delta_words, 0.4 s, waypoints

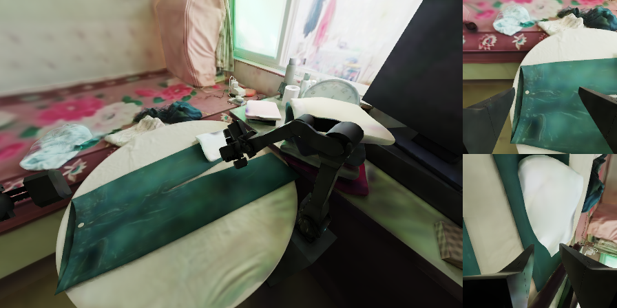R -6 490 550, -34 66 67, -31 -75 59, 33. L -440 290 166, -40 66 63, 84 0 54, 86. Camera 561, 0 69 72, 100 0 0

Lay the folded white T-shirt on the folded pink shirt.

R left 16 down 22 away 20 tipnear 2 cw 2 tipright 1 open 1 L right 0
